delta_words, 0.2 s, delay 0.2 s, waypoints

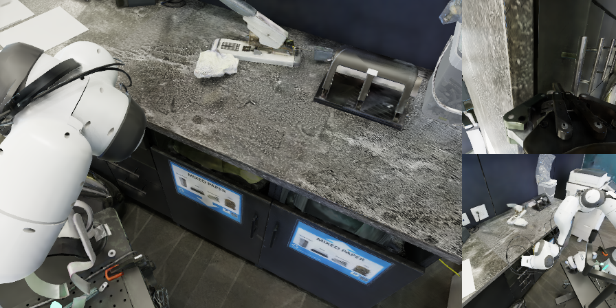R -435 831 747, 29 69 67, -32 73 -61, 1. Camera 757, 0 81 58, 100 0 0

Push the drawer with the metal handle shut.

R right 2 down 3 away 13 tipaway 1 cw 1 tipright 1 open 1
